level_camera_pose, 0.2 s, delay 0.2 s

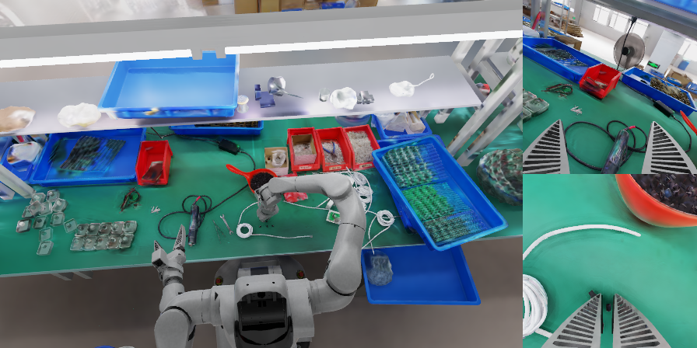R -1 1389 630, -6 99 12, 88 -1 48, 14. L -405 1176 462, -30 36 89, 86 -30 41, 119. Camera 1407, -1 84 55, 100 2 0
R500847408494599512588499548014 L399794365470536589586470541119

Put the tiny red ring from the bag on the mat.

R500847408494599512588499548015
